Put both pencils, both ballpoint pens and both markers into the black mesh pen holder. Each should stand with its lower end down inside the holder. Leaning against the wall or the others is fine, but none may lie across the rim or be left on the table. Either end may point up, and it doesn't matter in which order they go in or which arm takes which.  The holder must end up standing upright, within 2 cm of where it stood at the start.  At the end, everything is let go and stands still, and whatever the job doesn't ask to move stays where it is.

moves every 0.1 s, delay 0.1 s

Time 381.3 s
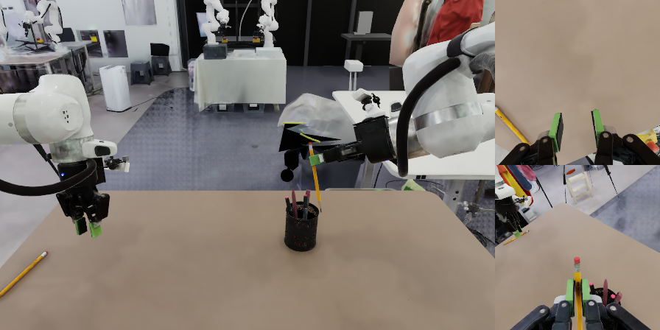C527 R536590425418544537552531580006e597513294 L406628406505597476593487465035e397519310

R493494507508494507494 L472506497493496506500
R494494506507495506494 L475505498494497505500
R497498507506496505494 L475506500495498504500
R493496506507496505494 L473506497495497505500
R495496505505497505494 L475505497495497504500
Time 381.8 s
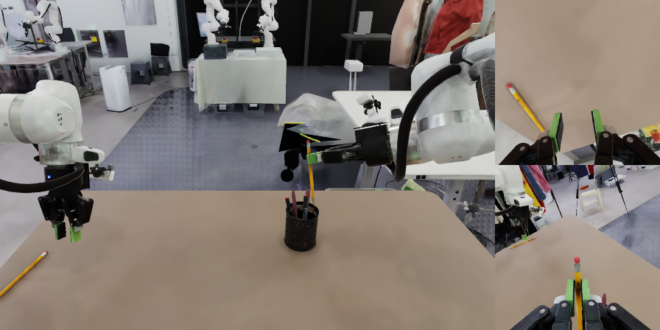C527 R534589428412532534543526586006e596514300 L393631405498594467595492471035e396522316

R498499506504497505494 L475507499496498503500
R496496505506496505494 L474507497495498504500
R496496505505497504494 L478506497496498503500
R497499505503497503494 L480506499497498503500
R496496504504497503494 L483505499497499503500
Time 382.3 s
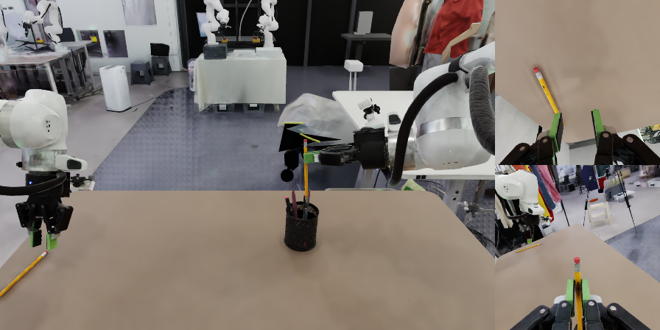C527 R532590430408524531536523590006e596516305 L380635403494591459597496477035e394525321

R497497504503498503494 L485505498497499503500
R498499504503499502494 L487506500497499502500
R497497504503499502494 L489504499
R497497504502499502494 L489503499498499501500
R497499503 L491504499
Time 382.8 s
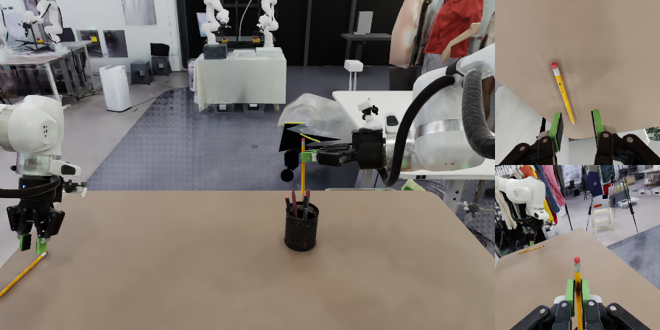C527 R531590431407520529533520592006e596517308 L373637402491589455598499479035e393528324

R498498503 L493503500499500501500
R498497503502499502494 L493503500
R498498502 L494502500499499501500
R498498503 L495503500
R498497503 L495504500
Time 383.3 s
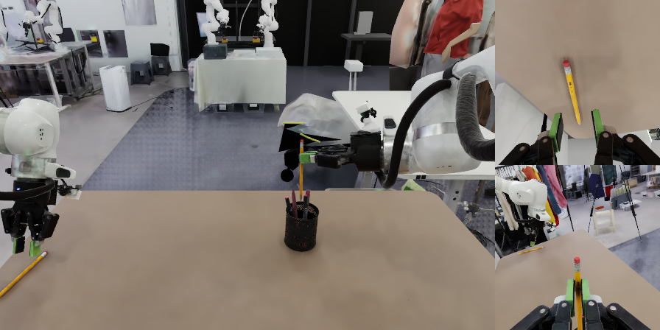C527 R530591432406518529532520593006e595518310 L369639402491588454598500480035e392528325

R498497502 L495503500
R498498502 L496501500
R498497502
R498496501
R498497501
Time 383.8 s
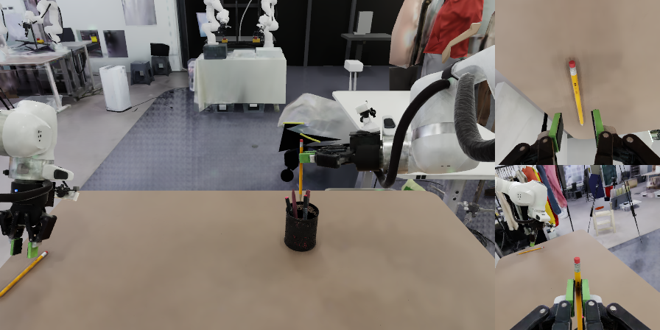C527 R530591433406518529532520593006e595519311 L368640401491588454598500480035e392529325

R499497501
R499498501
hold
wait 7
R500510497 L500508500
R501521495 L500516500
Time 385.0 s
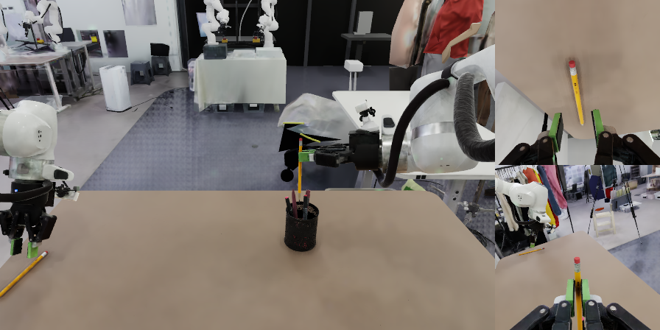C527 R529591433406518529532519593006e595519311 L368640401491588454598500480035e392529326

R501531493 L500520500
R501532493 L500517500
R500531493 L501510500
R500530493 L501509499
R500524494 L501508500500500500466
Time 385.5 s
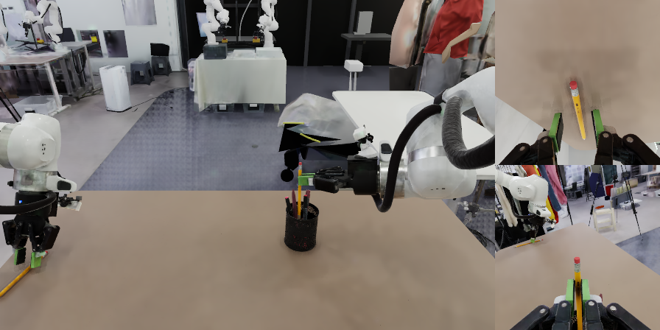C527 R530606430406518529532519593006e594521316 L367648401490588454598500479035e392531328

R500518495 L501506500500500500466
R500511497 L501503500500500500468
R500509498 L500503500500499500477
R500506498500500500516 L499503500500499500486
R500505498500500500516 L499502500500500500494
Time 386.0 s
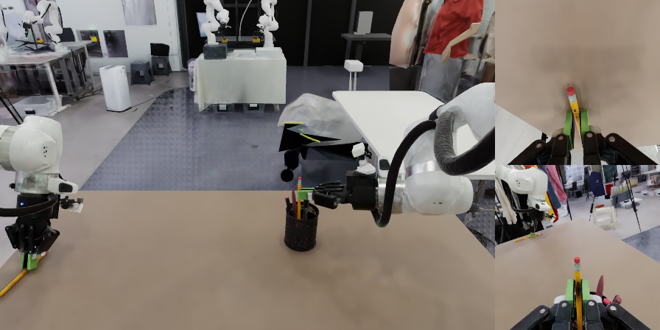C527 R530614428406518529532519593006e594523319 L368649401490588454598500479006e392531328

R500502498500500500515 L502491500500500499494
R501501499500500500506 L504479500500500499494
R506498498 L512468501
R511497496 L519467502
R514496494 L523471502
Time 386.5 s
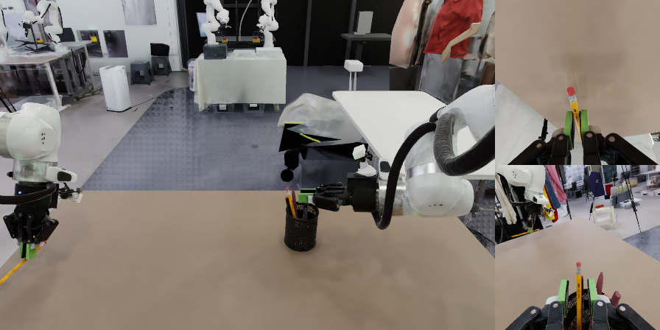C527 R531615428406517529532519593022e594523320 L370640402490588454598500479006e393529326

R508498494 L513483501
R509496494 L515483501501500499494
R514494493 L521482502
R520491492 L529476503502500499494
R520490491499500500540 L529476503502500499494
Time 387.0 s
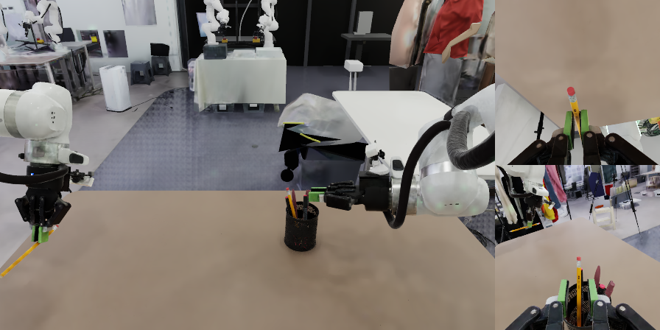C527 R538612426406517529532519593022e596522317 L380629404490589456598500478006e395526322

R518490491499500499540 L528480504502500498494
R515490493500500499540 L523485503502500498494
R517487492500500500540 L526484503503500498494
R518487491499499500537 L528484503504500497494
R517487492499499500528 L525486502503501497494
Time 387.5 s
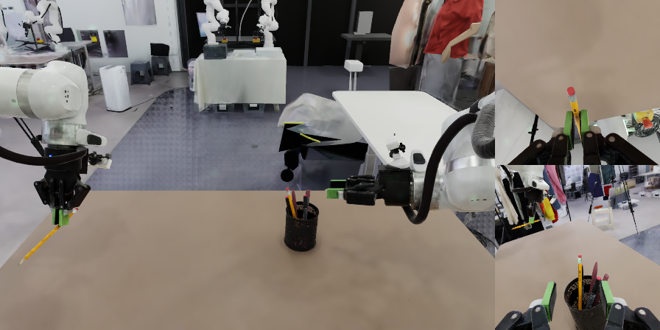C527 R547607423406517529532519593057e599519312 L394619406493591460597498477006e398524318

R515486493499500500520 L525487503503501497494
R513488493500500500511 L528487504504501496494
R513489493 L527487504505501497494
R512490494 L527487502505501497494
R509492495 L528489504506501496494
